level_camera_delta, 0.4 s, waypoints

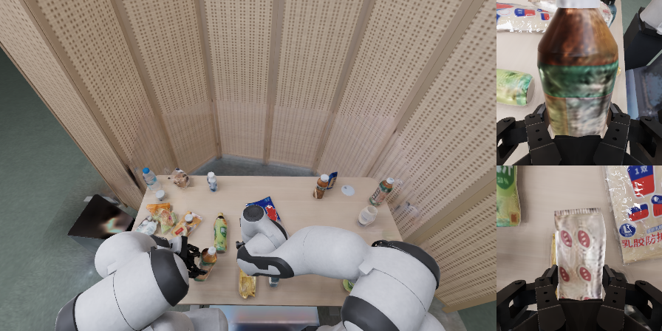R 18 1014 382, 1 100 0, 99 0 10, 50. L -190 1037 331, 74 68 0, 16 -17 -97, 59. Camera 1157, 0 76 65, 100 0 0

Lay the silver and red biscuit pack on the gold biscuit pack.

R480554442500510500501 L530496498518519462476
